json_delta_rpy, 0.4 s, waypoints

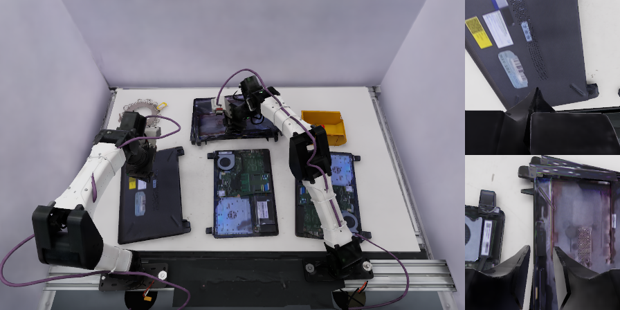R 496 13 79, 4 77 -63, 98 8 16, 30. L 270 261 140, 26 -4 -96, -16 -99 -1, 0. Camera -165 -11 950, 53 0 -85, -4 -100 -3

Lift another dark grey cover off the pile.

{"right": {"position": {"x": -1.5, "y": -1.8, "z": -36.9}, "rotation": {"roll": -0.5, "pitch": 5.0, "yaw": 0.5}, "grip": 0.30}, "left": {"position": {"x": 0.6, "y": 0.3, "z": -0.9}, "rotation": {"roll": -0.3, "pitch": 0.0, "yaw": 0.0}}}
